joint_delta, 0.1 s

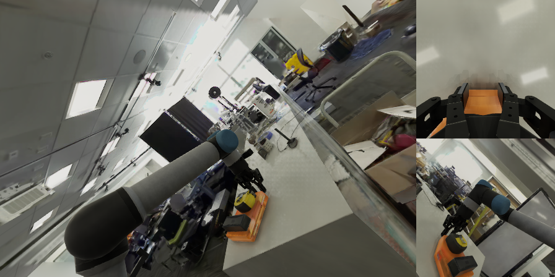R joints -177 -54 72 -94 -91 -3, 656 171 32, -22 -2 -98, 10 -99 0, 42. Camera 295 -435 386, 54 84 -7, 52 -40 -75

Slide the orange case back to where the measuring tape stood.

R498496509497500499500
